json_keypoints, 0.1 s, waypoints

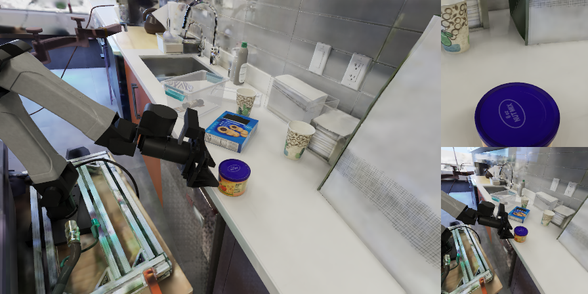R 385 -92 43, 92 -22 -31, -23 -97 -1, 74. Camera 195 -512 455, 36 74 -57, 93 -36 11
{"arm": {"points": [273.9, -65.8, 80.9, 395.7, -46.6, 43.6, 373.9, -137.6, 43.1]}}

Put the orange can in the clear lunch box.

{"arm": {"points": [286.8, -71.3, 81.1, 408.2, -51.9, 42.8, 386.6, -142.9, 42.4]}}
